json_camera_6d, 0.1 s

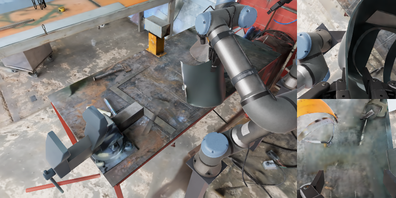R 885 -630 1507, -30 35 89, 77 -46 44, 87. L 313 -150 1023, -2 84 55, -2 -55 83, 26. Camera 1085, -2 -69 -72
{"right": {"position": [0.885, -0.630, 1.507], "rotation": [-0.567, -0.813, 0.133, 0.768, -0.463, 0.443], "gripper": 0.087}, "left": {"position": [0.313, -0.150, 1.023], "rotation": [-1.000, -0.005, -0.027, -0.020, -0.550, 0.835], "gripper": 0.026}}

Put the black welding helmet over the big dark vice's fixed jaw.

{"right": {"position": [0.885, -0.630, 1.507], "rotation": [-0.567, -0.813, 0.133, 0.768, -0.463, 0.443], "gripper": 0.087}, "left": {"position": [0.259, -0.165, 1.006], "rotation": [-0.959, -0.216, 0.183, 0.260, -0.419, 0.870], "gripper": 0.000}}
